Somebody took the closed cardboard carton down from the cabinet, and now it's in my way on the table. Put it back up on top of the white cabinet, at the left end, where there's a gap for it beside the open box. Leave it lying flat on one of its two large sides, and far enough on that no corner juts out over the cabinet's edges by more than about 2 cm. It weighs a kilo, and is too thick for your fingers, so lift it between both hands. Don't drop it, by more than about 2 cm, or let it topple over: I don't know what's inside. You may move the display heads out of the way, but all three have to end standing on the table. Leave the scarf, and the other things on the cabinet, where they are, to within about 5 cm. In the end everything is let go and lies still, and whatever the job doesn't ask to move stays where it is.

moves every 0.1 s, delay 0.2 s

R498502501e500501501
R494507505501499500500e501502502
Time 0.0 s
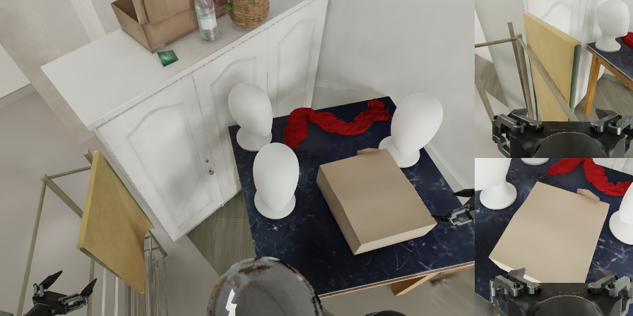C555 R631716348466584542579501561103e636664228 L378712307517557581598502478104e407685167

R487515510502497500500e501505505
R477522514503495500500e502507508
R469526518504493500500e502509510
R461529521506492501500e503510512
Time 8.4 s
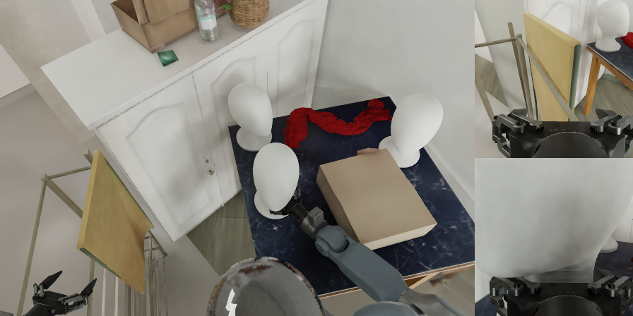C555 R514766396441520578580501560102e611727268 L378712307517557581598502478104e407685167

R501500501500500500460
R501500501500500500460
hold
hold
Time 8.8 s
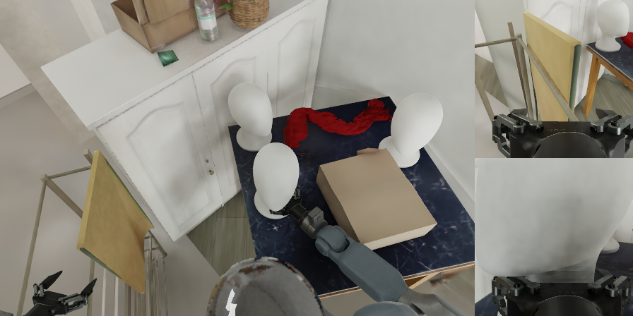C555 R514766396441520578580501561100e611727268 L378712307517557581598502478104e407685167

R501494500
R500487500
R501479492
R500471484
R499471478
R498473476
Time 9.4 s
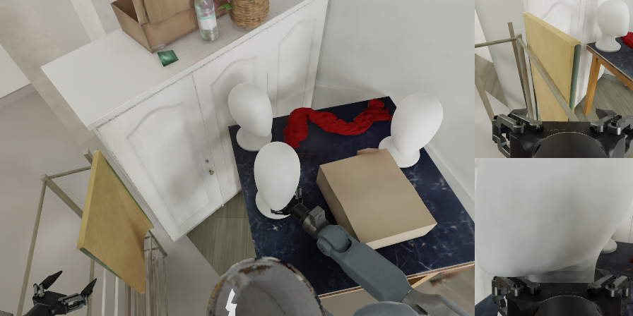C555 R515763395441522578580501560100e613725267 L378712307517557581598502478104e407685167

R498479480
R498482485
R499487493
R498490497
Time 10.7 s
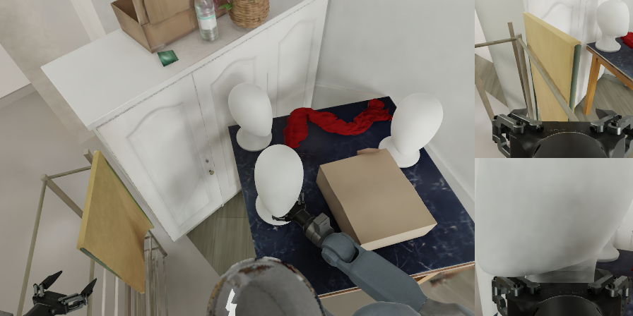C555 R515754385441520578580501561100e619720261 L378712307517557581598502478104e407685167

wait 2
R500501496500499500490e501499497
R501505484500497501490e502498487
R502510468500496502490e504497474
R503514453499495502490e505494462
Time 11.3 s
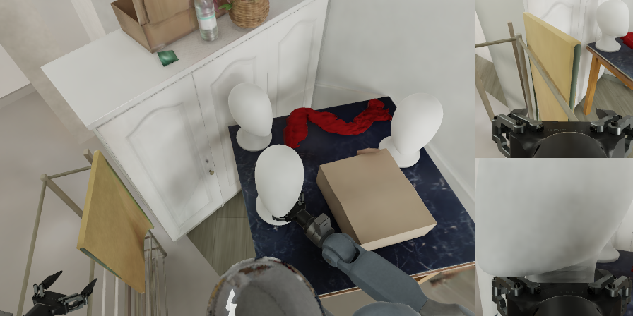C555 R515754384440519577579501561100e619719259 L378712307517557581598502478104e407685167

R504515442499494502490e505490453
R507513435499493501490e505484448
R509512430499492500490e505478446
R509508430499492499490e505473449
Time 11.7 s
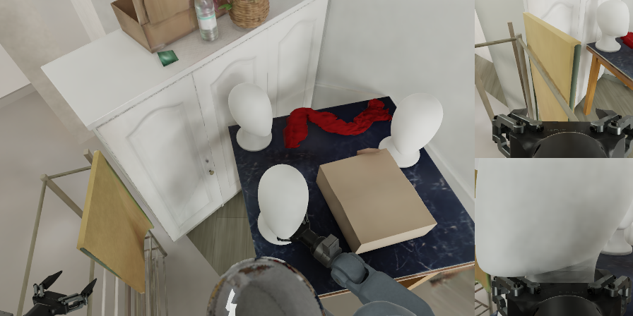C555 R516759364433518572574502568100e621716244 L378712307517557581598502478104e407685167

R508507434499493499490e504471455
R507504443499493499490e503472463
R506503455499495499490e502476473
R504501473499497499490e501484484
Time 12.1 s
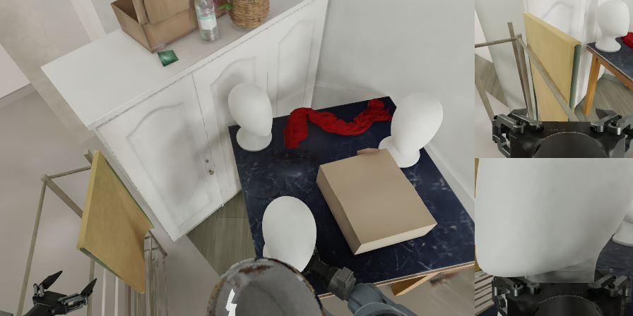C555 R518761337425519564565501576100e622706226 L378712307517557581598502478104e407685167

R500500488e500494493
R500500497
hold
R499501498
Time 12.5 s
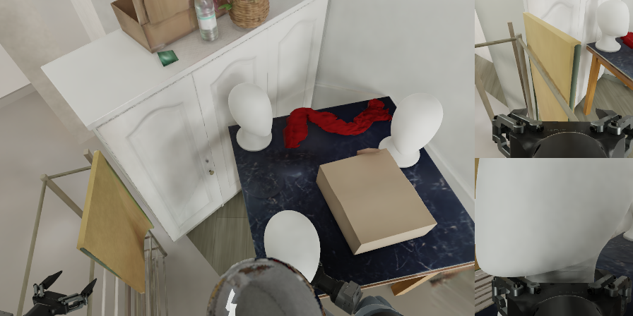C555 R520762328423520561562501578100e623700219 L378712307517557581598502478104e407685167

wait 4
R500502500
R500504500
R500505500
R500506500
R500505501
R501504501
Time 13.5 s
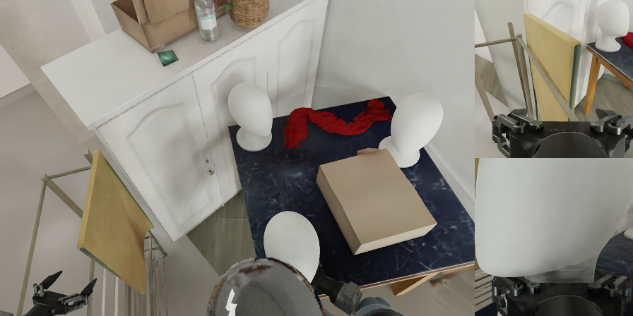C555 R519763327423520561562501578100e622701219 L378712307517557581598502478104e407685167

R501504501
R500505500
R500506501
R500504501
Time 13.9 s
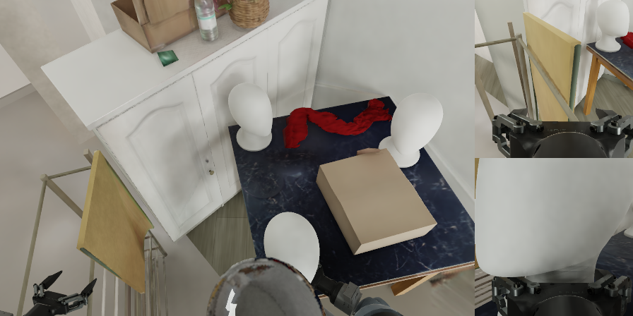C555 R519764327423520561562501578100e622702219 L378712307517557581598502478104e407685167

R501503501
R500503500
R500503501
hold
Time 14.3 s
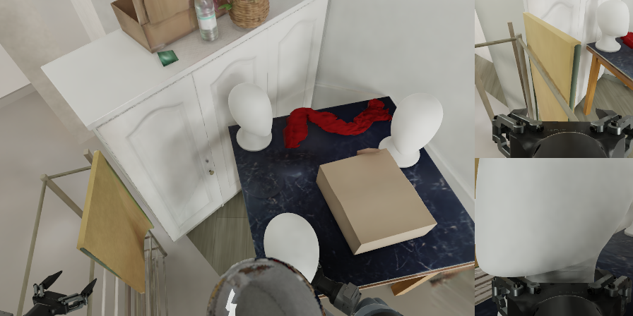C555 R519766327423520561562501578100e621702219 L378712307517557581598502478104e407685167

hold
hold
hold
R501502500500500500514
R501502500
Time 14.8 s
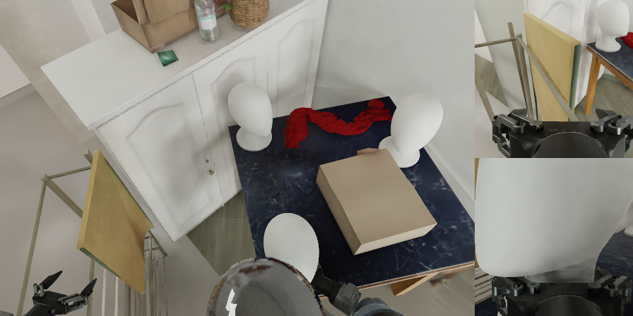C555 R519766328423520561562501578100e621703219 L378712307517557581598502478104e407685167

R505500497 Le498479495
R510499492 Le498472494
R508500493 L499502499
R508500494
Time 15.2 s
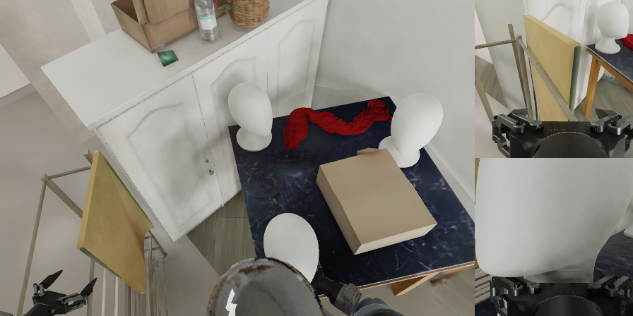C555 R520766327423519561562501578103e621702219 L378712307517556581598502478104e407682167

R510498492 Le498475496
R512499490 Le498469496
R512498490 L499502499
R509499493
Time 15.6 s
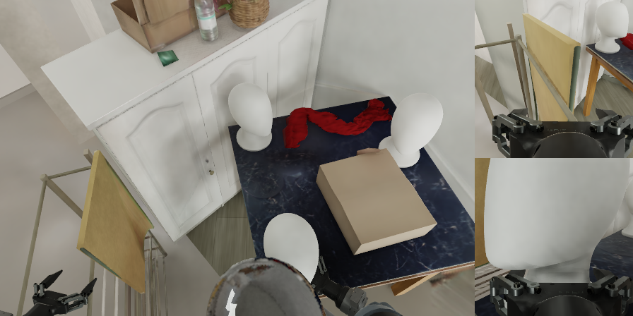C555 R524765324423519561562501578103e623698217 L378712307517557581598502478104e407676166

R509499492e499492491 Le499478498
R511498491e498490489 Le498474498
R513498491
R513498491
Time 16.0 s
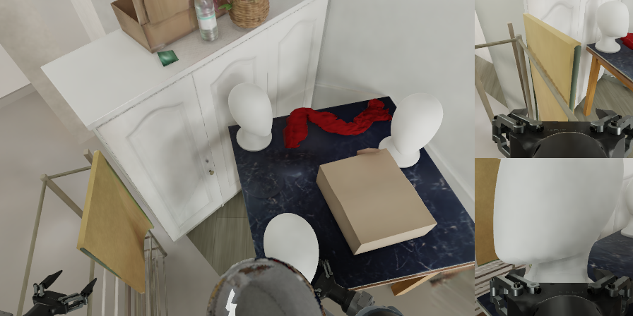C555 R528764321423519561562501579103e624693215 L378712307517557581598502478104e406671165

R511499491
R510499491e497492489 Le499480500
R511499491e495492487 Le499479500
R513499492
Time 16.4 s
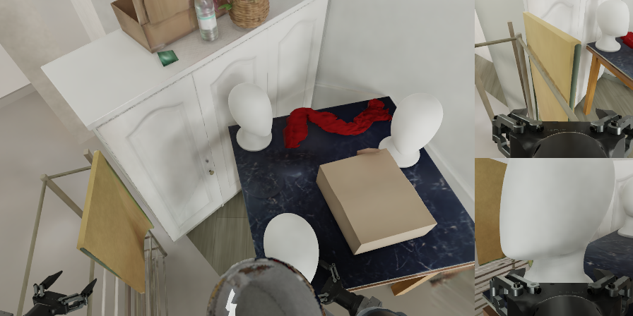C555 R532763318423519561562501578103e624689213 L378712307517557581598502478104e406668165

R514499491
R512500491
R515494490e494486485 L506490500501502503500
R518486489e492480480 L511482500501505506500e506487497
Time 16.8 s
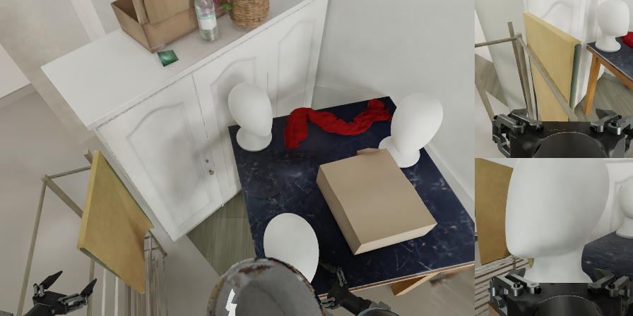C555 R536761314423519561562501578103e623685209 L378712307517557581598502478104e406664165

R526476498501498493500 L519473500501508510500e508488496
R531471506501495487500 L522468500502509512500
R533465513501493484500 L526463503503510514500
R533464515501493483500e500460496 L527462505502511515500
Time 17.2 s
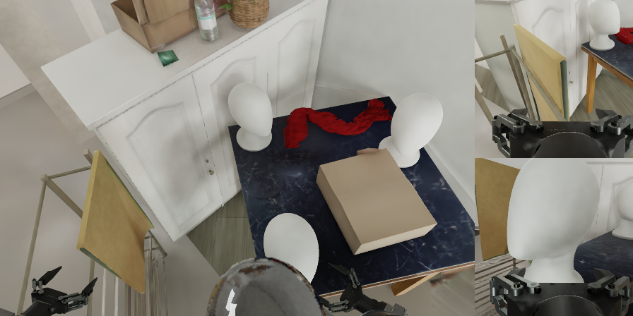C555 R545754312423524560561497579103e622675204 L383704307517557580595513471104e407662164

R531465517502492482500e495472492 L526464511502512516500
R532466518502493483500 L523467517502512516500
R531466519502493483500 L523470522502512515500
R531468519502493482500 L522472525503512515500
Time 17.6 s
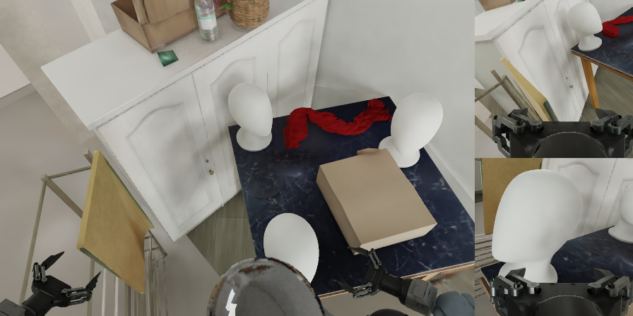C555 R559740319426542552550484585103e623660204 L392688310516557581584535459104e407661164

R522477514502495487500e498507496 L516482519502509511500
R512486509501497493500e498515496 L510490512501506506500
R510489508501499495500 L506494509500504504500
R511490507501499495500 L506494509500503504500
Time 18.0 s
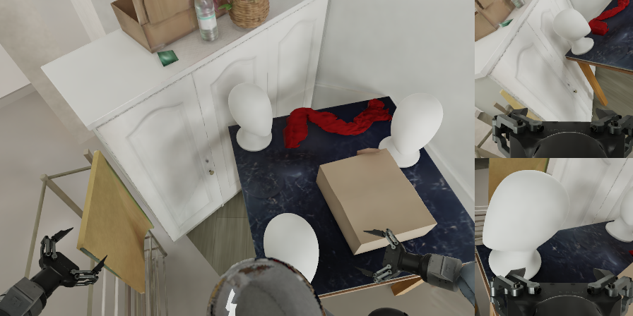C555 R570729324431556547539474588103e623657204 L399679318517557581570550450104e398660171

R510491506501498495500 L506494509501503504500e486504511
R510492506500498494500e503507504 L506494509501504504500e486505511
R511491507500498494500e503508504 L508494509500504504500
R510489508501498495500 L506493510500504504500
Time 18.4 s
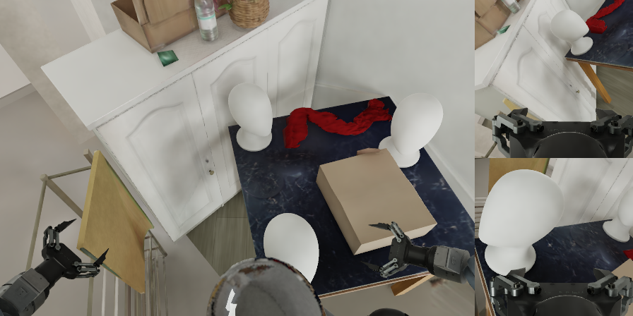C555 R573725326434560546535470589103e623659204 L401676321517557581565555447104e393661175

R511491508501498495500 L506494510501504504500
R511491507500498495500 L505494509501504504500
R511491507500499495500 L506494509501504504500e485506514
R511491507500499495500 L506494510500504504500e484507516
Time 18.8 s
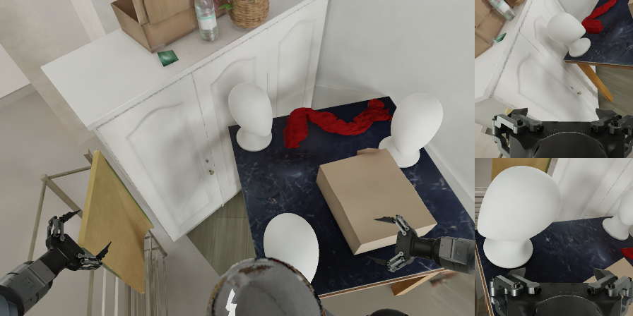C555 R577721329437564544530468590103e624660206 L403673325518557580558560445104e388661179

R511491506500498494500 L507494510501504504500
R511491507500498494500e505504508 L506494510501504504500
R507495505500499497500e503505505 L504497506500502502500
R506494506501499497500 L504497506500502502500e490505512
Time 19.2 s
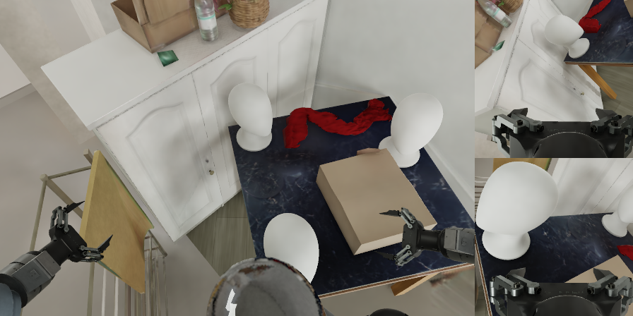C555 R581717331441569542525466591103e626660208 L405670329518557580552564443104e383663185

R508493505501499496500 L504496507500503503500e489506514
R509492506501499496500 L506496508500504503500
R509493505500499496500 L504496507500503503500
R508494505500499496500 L505497506500502503500
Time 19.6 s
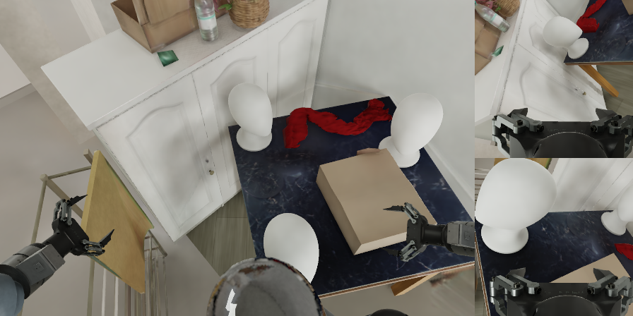C555 R584714333444571542522464591103e627661210 L406668331518557580547567442104e379664190

R507495505500499497500 L504498505500502502500
R506496504500499497500 L504498505500503502500e492507512
R506496503500499497500 L504498505500502502500e492509513
R505496503 L504498504501502501500
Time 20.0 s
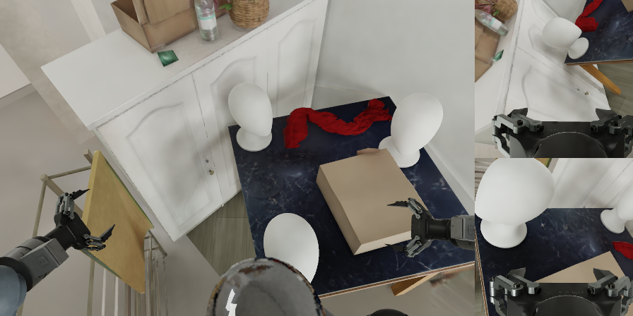C555 R586712334446574541519463591103e629661212 L407666334518557580542569441104e376664194

R505498503499500498500 L504500503
R504498502499500498500 L503501503500502501500
R504498502500499498500 L503500503
R504498503 L503499503499501501500e494505510
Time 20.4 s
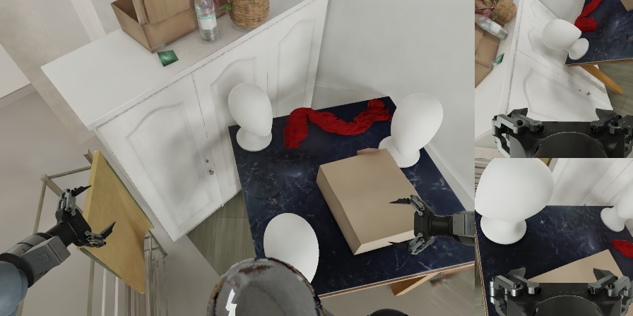C555 R588710335448575541517462591103e629660214 L408665335518556581540571442104e374666198

R504497503500499498500 L503500503499501501500e494505511
R504497503 L504499503500502501500
R504498503500500498500 L502500503
R504498502 L503500503500502501500
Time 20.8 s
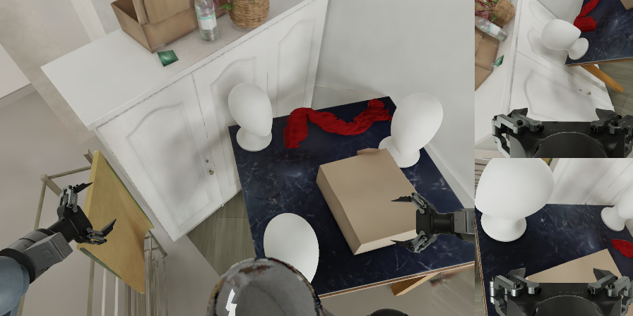C555 R589709336449576540515462591103e630660215 L409664337518557580538571441104e372667201

R503498502500499498500 L503499503
R504498502 L503499503500502501500
R504497502500500498500 L502500503
R504497503500500498500 L502500503500502502500e496504508
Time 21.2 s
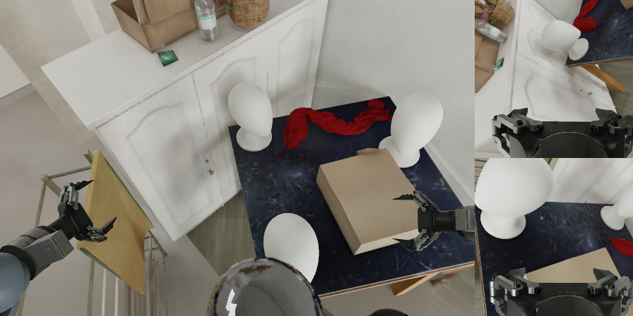C555 R590708336450577540514461591103e631660216 L410663338518557580536572441104e371667203

R502499502 L503501502e496504508
R502500501 L503501500
L502502500
L502503500
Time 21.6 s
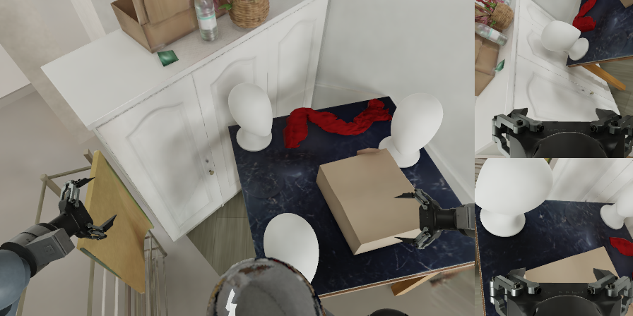C555 R591707337451578540513461591103e631660216 L410663339518556581533574441104e370668206

L502503500
L502503500
L501502500
hold
hold
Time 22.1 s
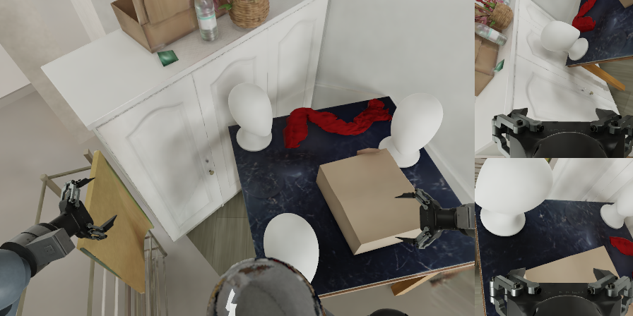C555 R592707337451578540513461591103e631660217 L410663339518557580533573441104e370668206

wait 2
R505502505500500499500e502500505
R518509518502500497500e506503514
R535519534504499495500e511506525
R550529547505499493500e514508535
R561538554504499490500e514508544
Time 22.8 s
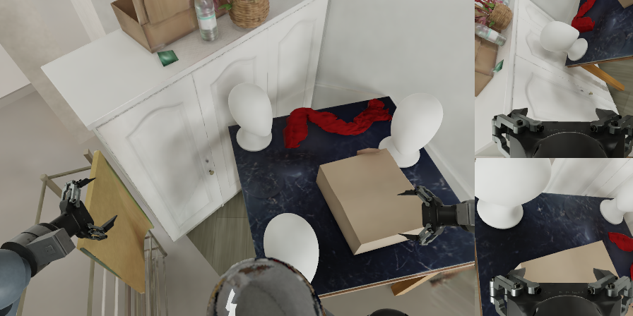C555 R597710342454579541510459591103e633660221 L410663339519557580533573440104e370668206

R567546554503498487500e513507549
R569550550501496485500e510505551
R567550542499495484500e507503551
R563544535498495483500e503501548
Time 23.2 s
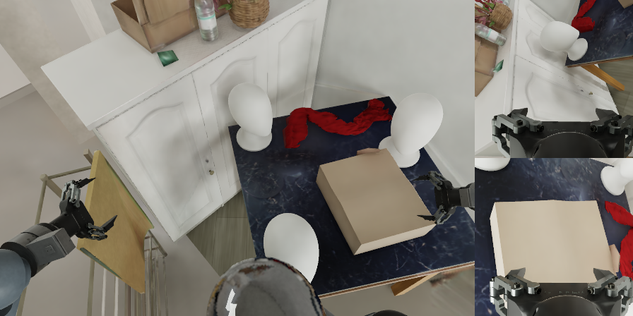C555 R622727362467584543497454589103e639663239 L410663339519557580533573440104e370667206

R555535525497495485500e501499540
R542524517497495489500e499498531
R527513510498497493500e499498519
R511504504e500499506
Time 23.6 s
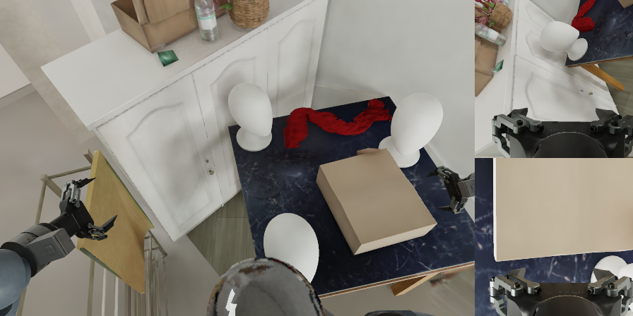C555 R646744373484592536479461590103e641663257 L410663339519557580533573440104e370667206

R502501501
hold
hold
hold
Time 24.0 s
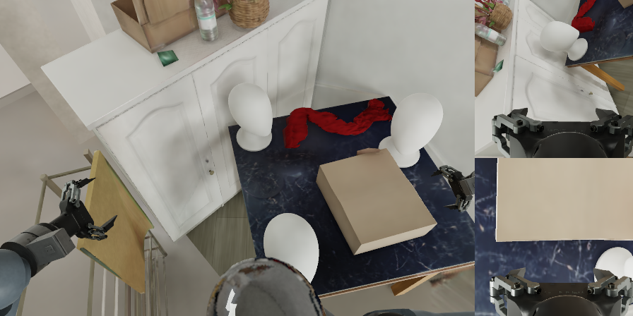C555 R651746375487593535476463590103e641663261 L410663339519557580533573440104e370667206

R499504500
R498507500
R498510499500500501500
R497513499500499502500
R497515499
R498515498500500501500
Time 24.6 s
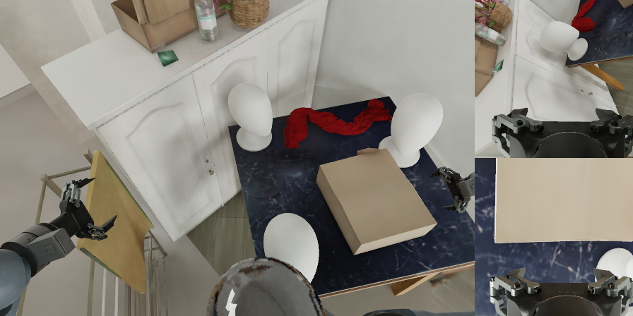C555 R650748375486592536476462589103e641663261 L410663339519557580533573440104e370667206

R497515498
R498515498500499502500
R497515499
R499515498
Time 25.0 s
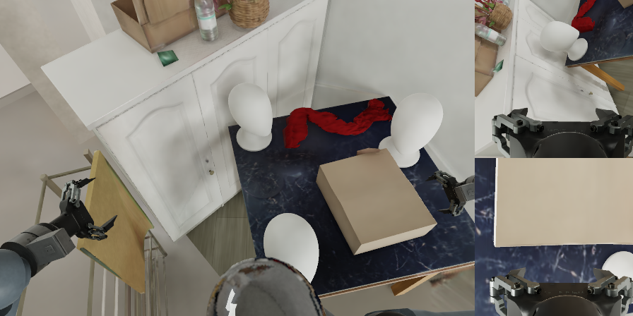C555 R649754375484592536476461589103e641662262 L410663339519557580533573440104e370667206

R497516498500500501500
R497515498500500502500
R496515497
R495514498499499502500
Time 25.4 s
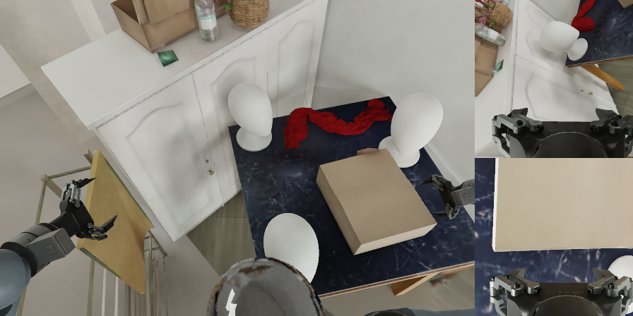C555 R648760375482591537476460588103e641662264 L410663339519557580533573440104e370667206

R492513497
R492511497500499502500
R490507496
R490503495499499502500
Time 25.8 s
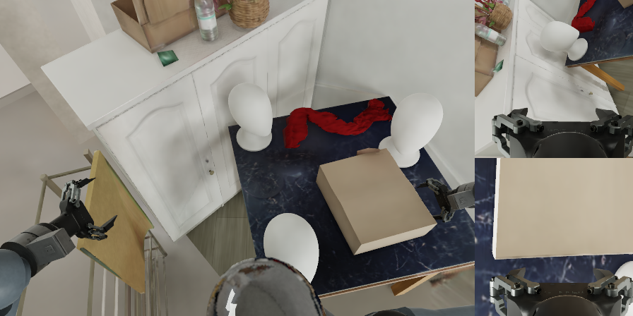C555 R646765375479591536477459588103e641661266 L410663339519557580533573440104e370667206

R487500495
R487501494
R486500493499501502500
R484499491499502504500
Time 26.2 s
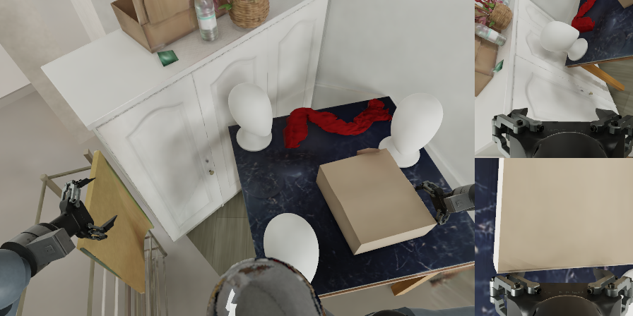C555 R642766373478591536477459588103e641661265 L410663339519557580533573440104e370667206

R484498491500503504500
R485499491500503504500
R484499491499503504500
R484499491499503504500
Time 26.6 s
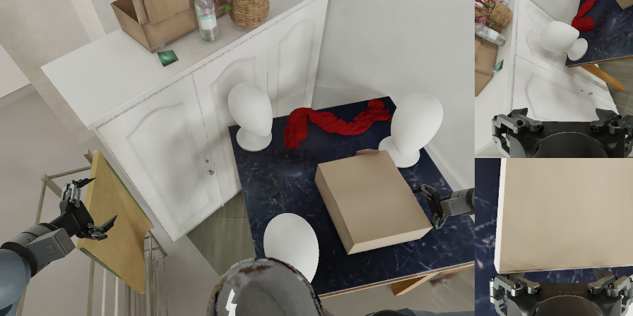C555 R638766370476590536482459590103e641662261 L410663339519557580533573440104e370667206

R483499491500503504500
R484499491500503504500
R483499491500503504500
R483499491499503504500
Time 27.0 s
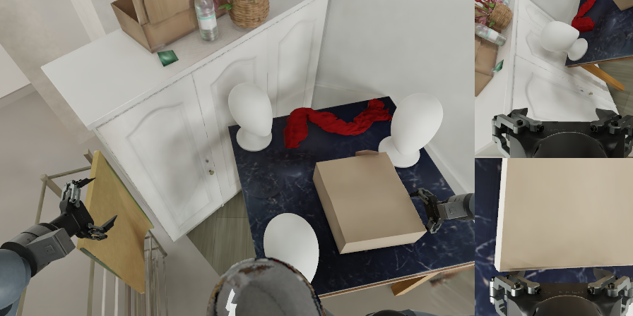C555 R633766366474589537489459591103e641662257 L410663339519557580533573440104e370667206

R483499491499503504500
R483499491500503504500
R483500491500503504500
R482500491500503504500
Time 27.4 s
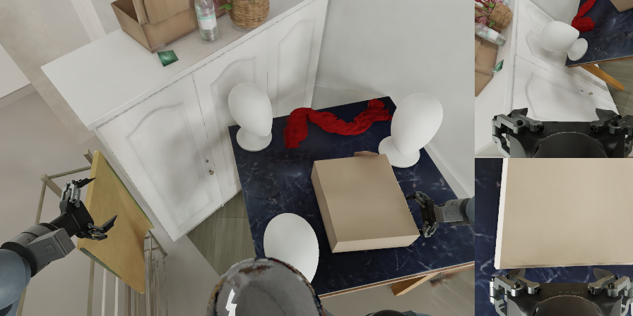C555 R628766364472588538496459591103e641662253 L410663339519557580533573440104e370667206

R482500492500503504500
R482500491499504504500
R482500492499504504500
R481500492500503504500
